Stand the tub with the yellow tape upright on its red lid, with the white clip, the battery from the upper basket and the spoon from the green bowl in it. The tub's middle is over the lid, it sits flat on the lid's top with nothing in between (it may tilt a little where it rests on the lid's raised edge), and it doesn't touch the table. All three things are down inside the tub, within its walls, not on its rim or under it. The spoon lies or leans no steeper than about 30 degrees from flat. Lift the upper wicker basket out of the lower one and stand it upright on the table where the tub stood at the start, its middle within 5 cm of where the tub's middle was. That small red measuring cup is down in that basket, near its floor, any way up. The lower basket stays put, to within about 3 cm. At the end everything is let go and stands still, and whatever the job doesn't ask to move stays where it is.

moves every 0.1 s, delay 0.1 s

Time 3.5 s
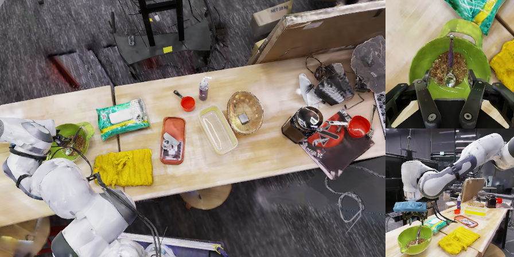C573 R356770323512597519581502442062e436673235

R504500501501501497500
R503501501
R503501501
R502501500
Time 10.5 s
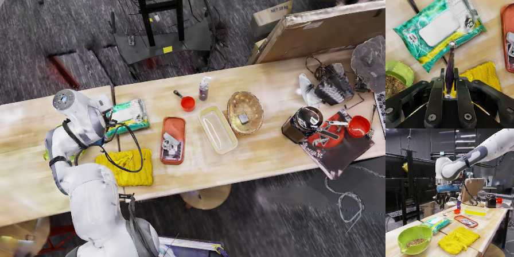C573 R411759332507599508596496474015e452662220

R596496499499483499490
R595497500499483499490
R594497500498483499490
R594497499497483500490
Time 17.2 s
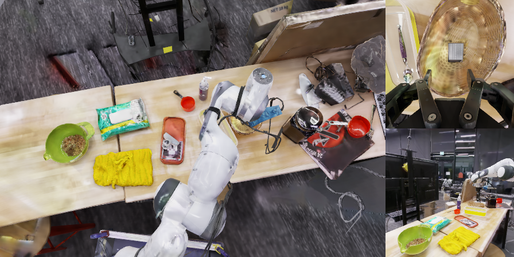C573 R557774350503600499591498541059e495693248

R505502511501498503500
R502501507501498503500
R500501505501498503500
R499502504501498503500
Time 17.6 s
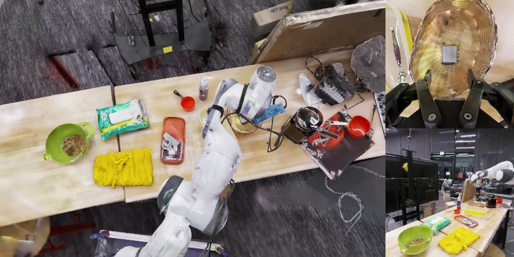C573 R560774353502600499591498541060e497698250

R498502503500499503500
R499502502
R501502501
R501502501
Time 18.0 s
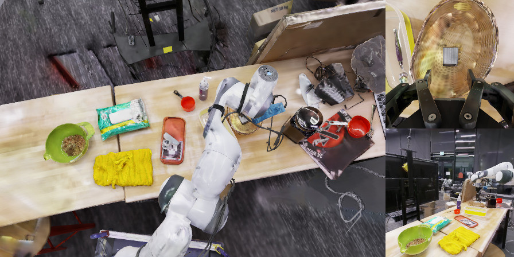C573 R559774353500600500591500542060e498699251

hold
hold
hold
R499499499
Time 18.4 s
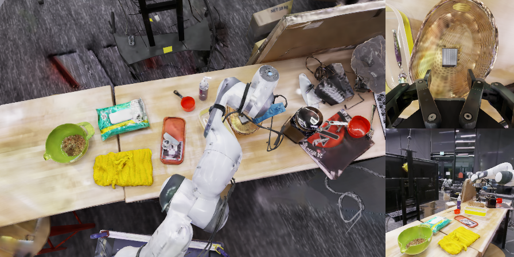C573 R560775354500600500591501542060e498701252

R499499499
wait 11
R500506500
R500513501
R500531501
R501547503
R502554504
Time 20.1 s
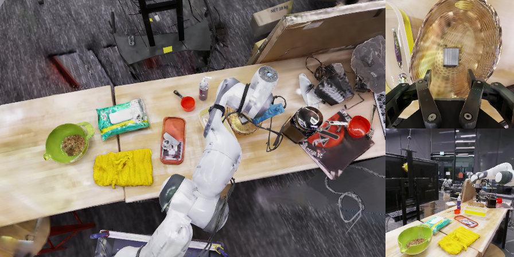C573 R559778353499600499591501542060e498701252

R503556505
R502545504
R501533503
R500518503503500499500
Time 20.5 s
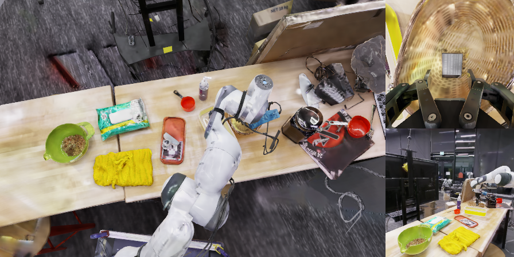C573 R559793352499600498591502542060e499704253

R501508504503500499500
R501503504
R501501504
R501501504
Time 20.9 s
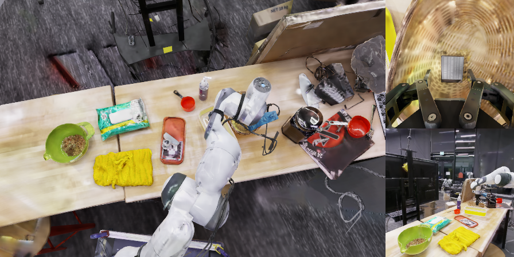C573 R559796352499600498591502542060e499704253

R501501503
R500501502
hold
hold
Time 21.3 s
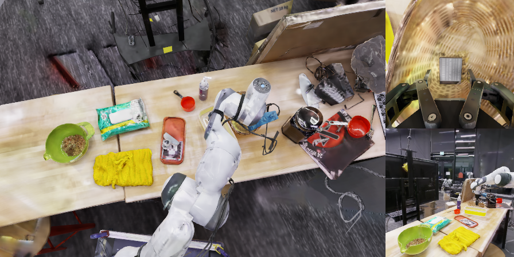C573 R559796353500600500591500542060e499704253

hold
hold
hold
hold
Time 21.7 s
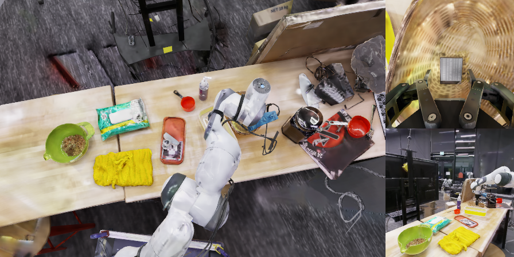C573 R559796353500600500591500542060e499703253

hold
R500503502
R501505503
R501507503
R501509503
R501511504
R501512504
R501513504
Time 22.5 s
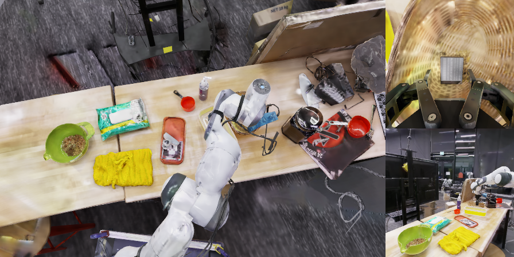C573 R559797353500600500591500542060e499703253

R502513505
R502514505
R502514505
R502514505
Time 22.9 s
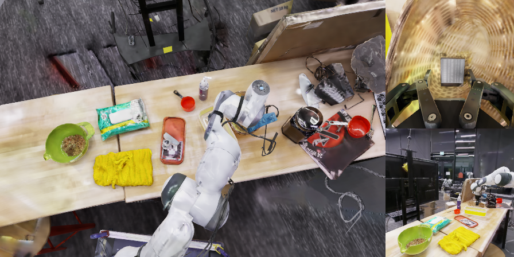C573 R559799352500600500591500542060e499703253

R502514505
R502514505
R502516505
R502519505
R502521505
R500500500
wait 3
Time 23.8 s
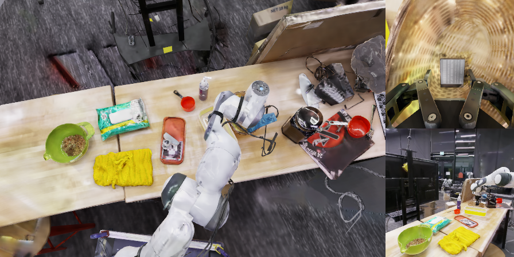C573 R559800352500600500591500542060e499704253

R499498500
R499496499
R499496499500500500460
R499497500500500500460
R499498500500500500460
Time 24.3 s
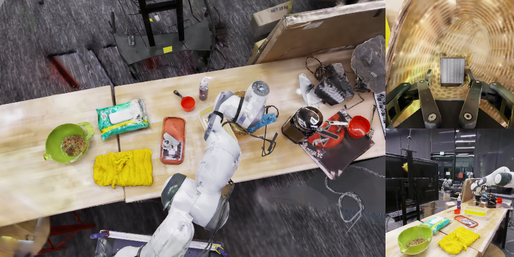C573 R559799352500600500591500542052e499703253

R499499500500500500460
R499499500500500500461
R499500500500500500461
R500500500500500500461
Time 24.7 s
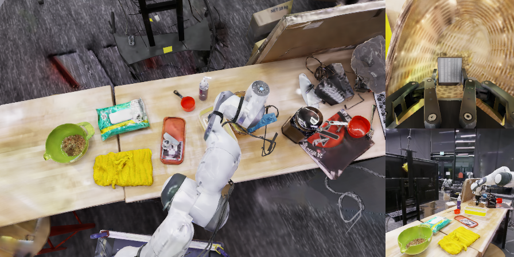C573 R559799352500600500591500542040e499703252

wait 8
R500493500
R500487500
R500469500
R500454500
R496442496
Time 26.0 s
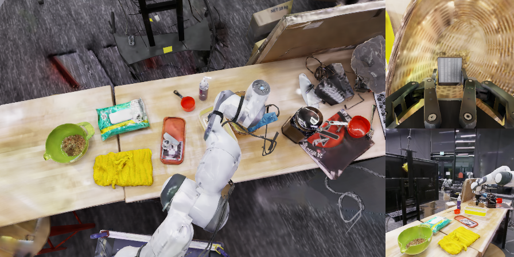C573 R559795353500600501591499542040e498701252

R492436493
R487446490498507501490
R483459486498515501490
R479475483498528501490
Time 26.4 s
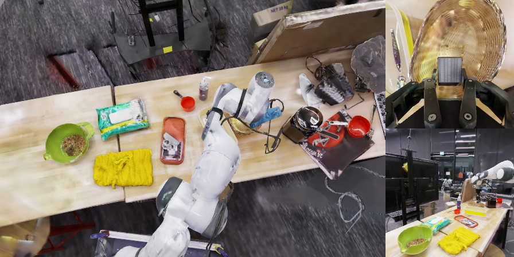C573 R558777352501600502592498540040e496694248

R475486479498538502490
R471492475498545501490
R470494473498549500490
R468496471498551499490
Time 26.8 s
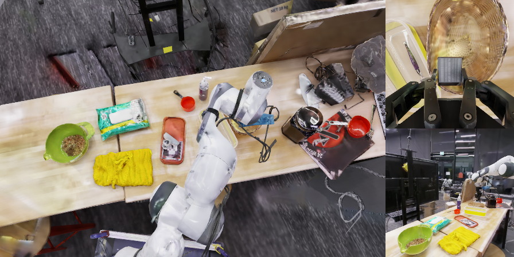C573 R551772347499600501600501504040e492687244

R466497469498551499490
R466498469499551499490
R468499470499551499490
R470503473500551499490
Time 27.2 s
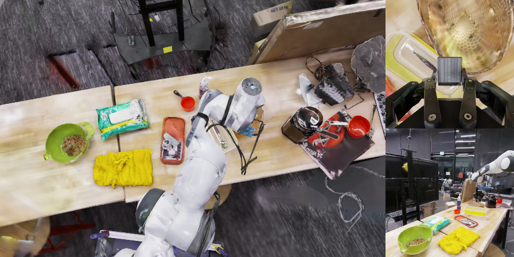C573 R542772340499600500589500455040e485678239

R473505475500551499490
R476512479500544499490
R478516482500536499490
R482530487500523499490
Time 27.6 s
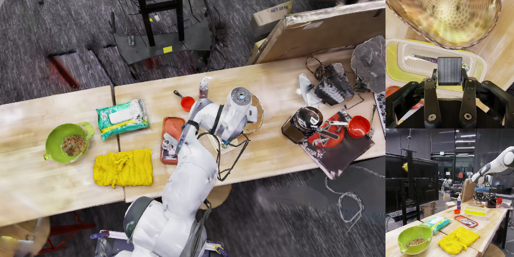C573 R535775333500600499559500419040e479672234

R486541491501513499490
R491544495501507499490
R496543499500504499490
R500535504
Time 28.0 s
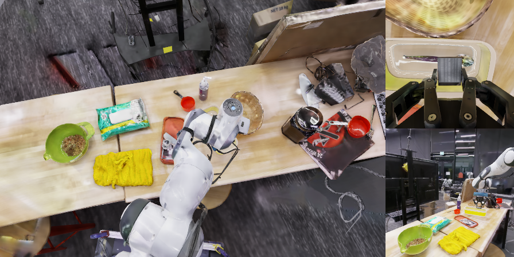C573 R530787328500600499547500411040e478671233

R502529508
R502522508
R501518508
R501511508
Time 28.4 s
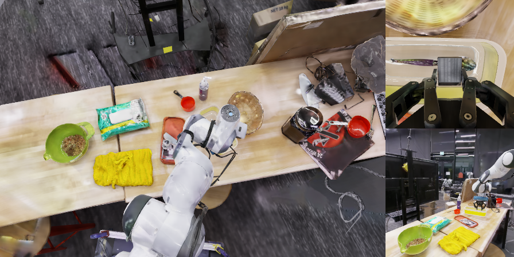C573 R529796327500600499545499411040e479673236

R501505509
R502502510
R502500510
R502500510
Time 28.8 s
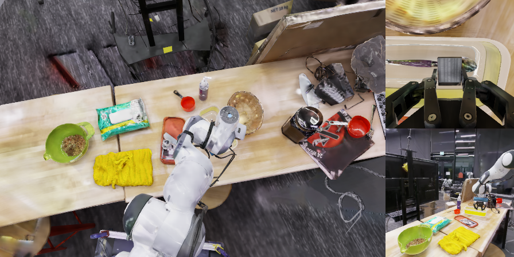C573 R529798326500600499545499411040e479674236

R502500510
R503500510
R503501509
R504501507
R503502504
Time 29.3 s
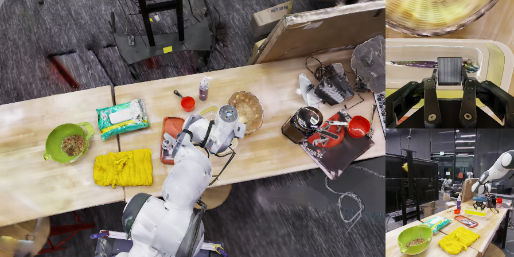C573 R529797328501600500545500411040e478674237

R502501501
hold
R499499498
R498498498
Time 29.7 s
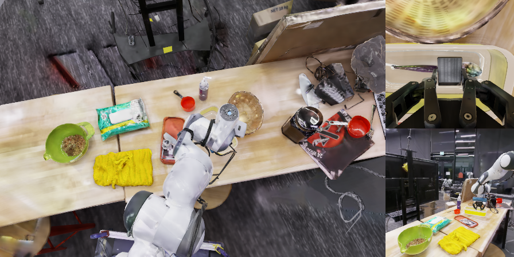C573 R530798329501600500545499411040e479675239

R498498497
R498498497
R498499498
R499498498
R499498499
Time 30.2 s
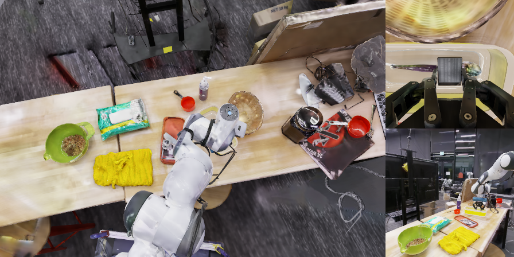C573 R530798329501600499545499411040e479675239

R499498499
R499498499
R499498499
R499498499
R499499499
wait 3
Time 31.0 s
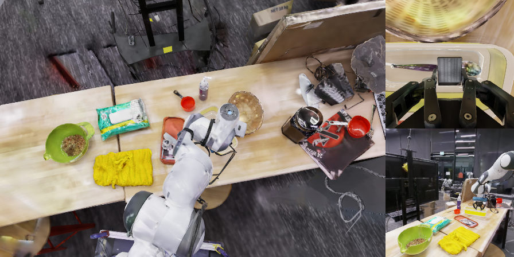C573 R530798329501600499545499411040e479675238

hold
R499500499500500501514
R499500499500500501512
R499500499500500500512
R500499499501499500506
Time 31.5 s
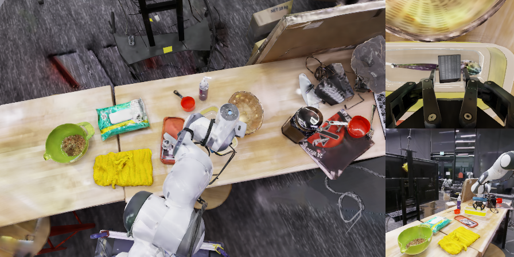C573 R530798329500600499545499410049e479675238

R500493499
R500487499
R500468499
R499451498
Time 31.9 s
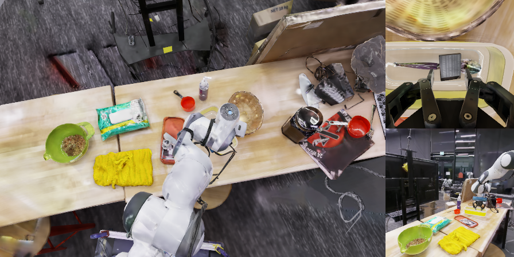C573 R530796329500600500545500410052e478674237

R490439497
R482433497500497499500
R462449494499492499500
R444467492499487498500
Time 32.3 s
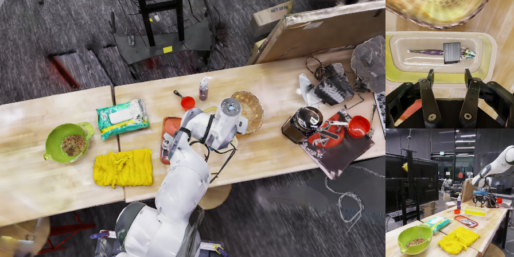C573 R526779329498600501546502411052e475669230

R426487488499483497500
R416500484499481497500
R412505482499481497505
R414504483501481497505
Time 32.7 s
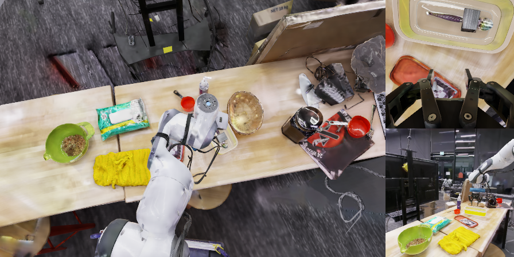C573 R503773327497600499560501420052e468663222

R421503485502483496500
R427502486502485496500
R440501489503488496500
R451501493503490497500
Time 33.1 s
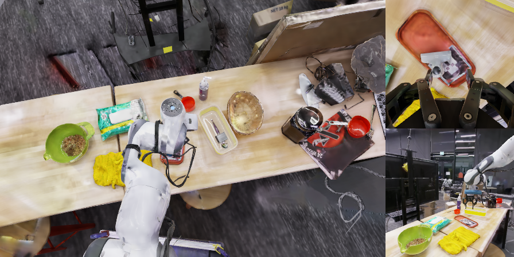C573 R475774322497600497573500432057e462660215

R469500497503493497500
R482500500503495497500
R494500503503497497500
R501500505503499497500
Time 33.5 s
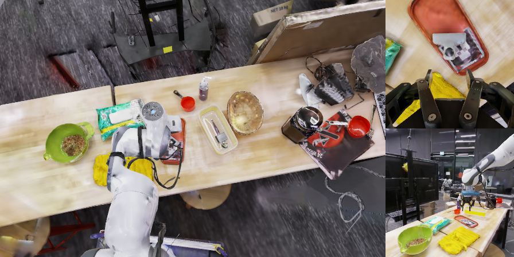C573 R463774319498600497578500438057e460659212

R504500506503500497500
R505500507503500497500
R505499507503500497500
R505499507503500497500
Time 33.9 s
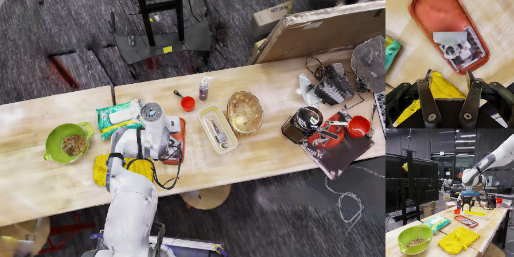C573 R463774319498600498579500438057e459659211

R503499505
R502500503
hold
hold
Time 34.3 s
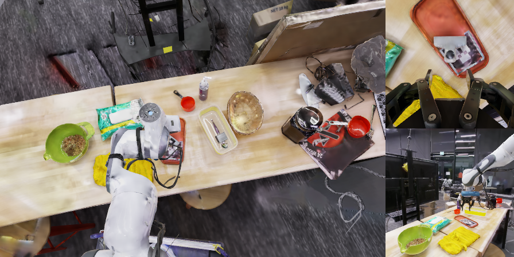C573 R464774320500600500579500439057e459659211

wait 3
R500507502
R500514504
R500531504
R500547505
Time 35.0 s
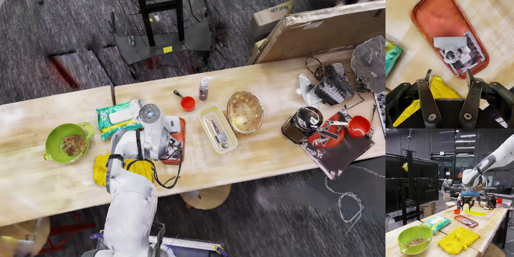C573 R464775320501600501579500438057e459659212

R500555505
R500556505
R500547505
R500537505
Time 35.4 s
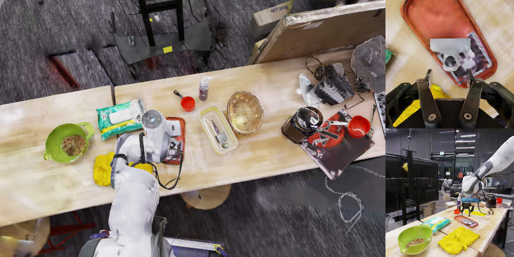C573 R463789320501600501579500438057e460661218

R500527503
R500522501
R501515501
R501510501
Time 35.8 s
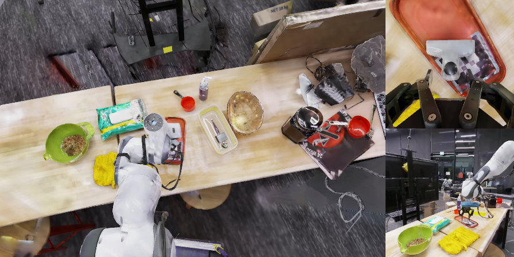C573 R463797320500600501579500439057e460663223

R501506502
R500505503
R500505503499500500460
R500505503499500500460
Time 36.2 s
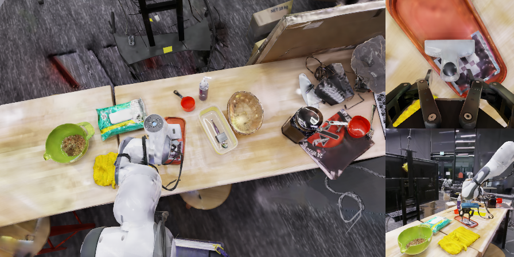C573 R463797319500600501579500438055e460663223

R501505503499500500460
R501504503499500500460
R500502504500500500466
R500502504500500500469
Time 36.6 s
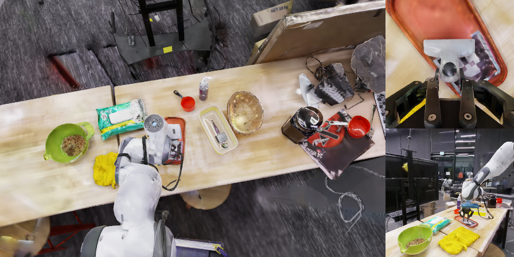C573 R463798319501600500579500439032e460664224

R500502503500500501469
R500502502500500501469
hold
hold
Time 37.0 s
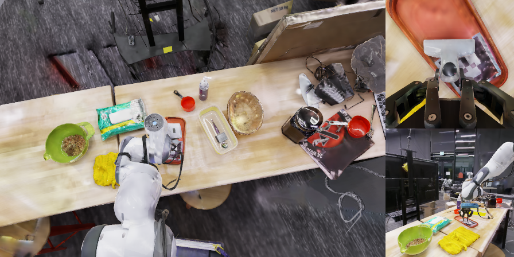C573 R464798320501600500579500438032e460664224

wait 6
R500495499
R500488499
R500470499
R499452498
R501428498
R503409496
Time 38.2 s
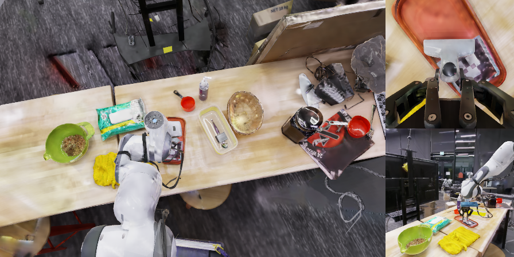C573 R464794322501600500579500438032e460663223

R517410500500503501490
R530420504500507501490
R552446514500513501490
R569469523499517501490
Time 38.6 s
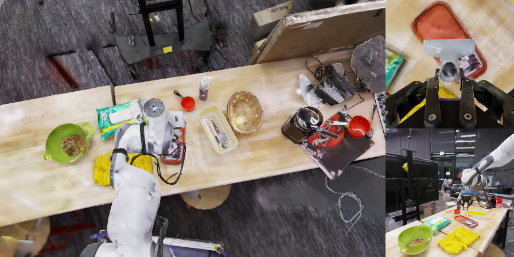C573 R470771325501600501576500435032e461660215

R579486530498520501490
R582495536498521501490
R580501541498521502490
R577503545498521502490
